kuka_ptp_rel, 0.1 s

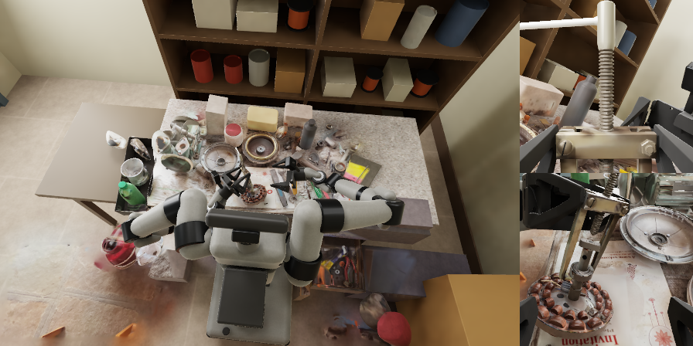R joints -52 62 -84 -98 46 -30 -43, 354 -65 148, 2 95 -31, 100 -2 0, 89. L joints 0 62 -58 -117 54 -55 -18, 354 58 163, 68 -64 37, -73 -53 43, 64. Camera -199 -32 1178, 48 2 -88, 7 -100 2

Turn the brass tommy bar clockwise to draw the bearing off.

R: GRIP(90.0)
L: PTP_REL {A1 -0.17, A2 0.16, A3 -0.02, A4 -0.24, A5 0.04, A6 0.11, A7 0.15}
L: GRIP(22.9)
